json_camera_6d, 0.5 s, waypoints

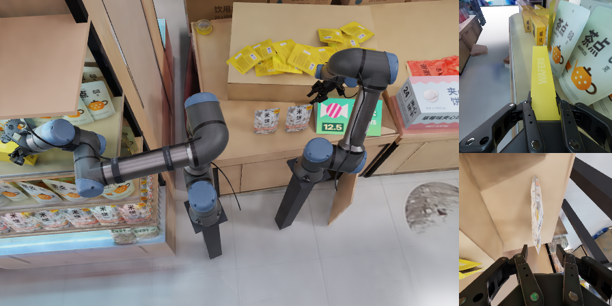R 459 -306 1924, -65 52 55, 11 78 -61, 55. L -730 -11 1154, -80 16 58, 14 -88 45, 39. Camera 2463, 0 -46 -89
{"right": {"position": [0.459, -0.306, 1.924], "rotation": [0.750, 0.340, 0.567, 0.106, 0.785, -0.611], "gripper": 0.055}, "left": {"position": [-0.730, -0.011, 1.154], "rotation": [-0.584, -0.442, -0.681, 0.143, -0.882, 0.449], "gripper": 0.039}}

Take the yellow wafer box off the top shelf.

{"right": {"position": [0.459, -0.306, 1.924], "rotation": [0.750, 0.340, 0.567, 0.105, 0.786, -0.610], "gripper": 0.056}, "left": {"position": [-0.717, -0.029, 1.116], "rotation": [-0.581, -0.444, -0.682, 0.143, -0.881, 0.451], "gripper": 0.000}}
